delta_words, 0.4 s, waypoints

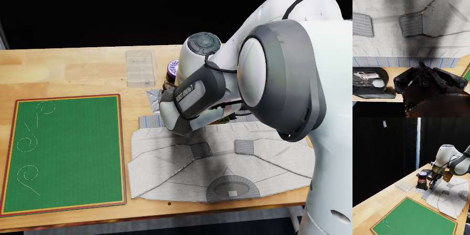R 86 833 601, -2 98 18, -99 0 -13, 0. Camera 856, 6 81 58, 100 -8 0

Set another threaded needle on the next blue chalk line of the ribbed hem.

R up 1 near 2 tipaway 0 open 19
